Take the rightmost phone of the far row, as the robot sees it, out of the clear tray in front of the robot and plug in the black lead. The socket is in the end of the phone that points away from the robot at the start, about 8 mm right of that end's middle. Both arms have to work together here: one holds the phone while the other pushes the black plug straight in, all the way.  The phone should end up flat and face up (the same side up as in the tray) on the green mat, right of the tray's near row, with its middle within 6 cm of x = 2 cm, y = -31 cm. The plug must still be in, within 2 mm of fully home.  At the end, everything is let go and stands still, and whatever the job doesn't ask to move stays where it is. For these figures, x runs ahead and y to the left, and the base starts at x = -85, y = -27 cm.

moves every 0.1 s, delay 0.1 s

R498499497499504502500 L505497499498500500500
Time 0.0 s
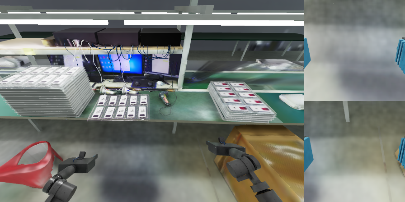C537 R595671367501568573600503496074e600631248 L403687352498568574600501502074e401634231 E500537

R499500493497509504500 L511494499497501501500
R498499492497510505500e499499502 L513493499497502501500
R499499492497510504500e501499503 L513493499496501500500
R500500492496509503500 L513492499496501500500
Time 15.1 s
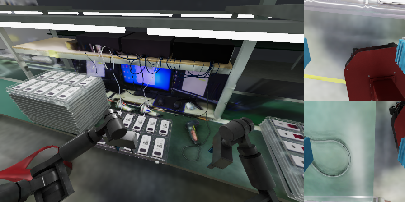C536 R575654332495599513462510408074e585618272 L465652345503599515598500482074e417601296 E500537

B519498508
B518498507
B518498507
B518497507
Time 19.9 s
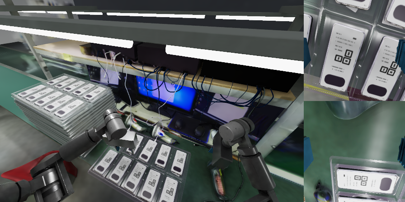C537 R569658332495599513463510408074e581621272 L459656343503599515599500484074e412604293 E500537

B519498508
B519498508
B519498507
B519498507
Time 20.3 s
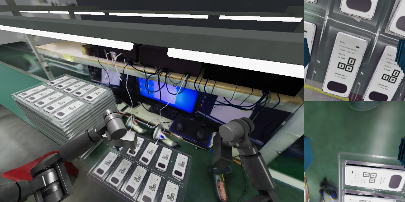C537 R574656333495599513463510408074e586620273 L465654344503599515599500484074e417602293 E500537

B519497508
B518497508
B518497508
B518498508
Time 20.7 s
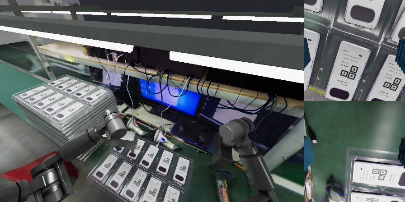C537 R574659334495599513464510407074e586623275 L464657345503599515599500484074e417605295 E500537

B519498507
B519498507
B519497507
B519497508
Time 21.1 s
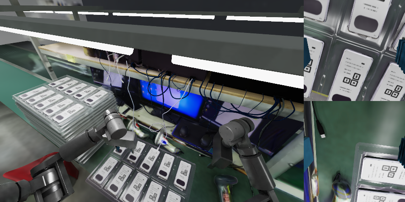C537 R574657330495599513464510407074e585620271 L464655341503599515599500484074e417603291 E500537

B518497508
B513498505
B508499503
hold
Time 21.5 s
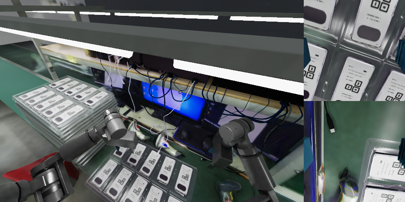C537 R577660331495599513464510407074e588624271 L467659342503599515599500484074e420607291 E500537

hold
hold
hold
R499505503500501500460
R499510506500501500460
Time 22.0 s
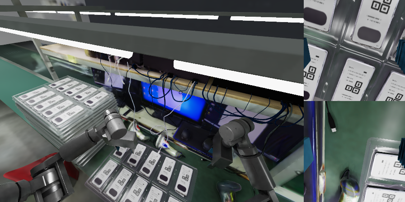C537 R577661331495599513463510408064e589624271 L467659342503599515599500484074e420607291 E500537

R500509506500500500464
R499509506500500501478
R499511507500500500490
R500512507
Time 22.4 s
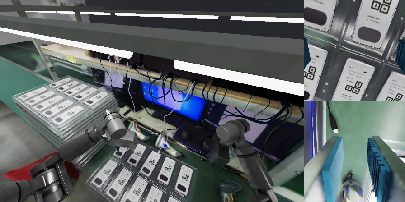C537 R577664333495599513462510408020e589624271 L467659342503599515599500484074e420607291 E500537

R499512507e507499501
R499508505e508499501
R500508505
R500511506
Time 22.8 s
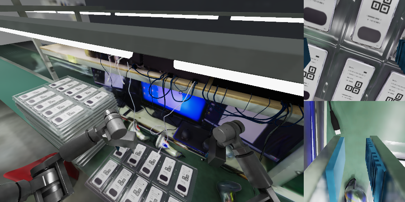C537 R576670336495599513462510408018e591624271 L467659342503599515599500484074e420607291 E500537

R500511507
R499510506
R499508505
R500507505500501501500
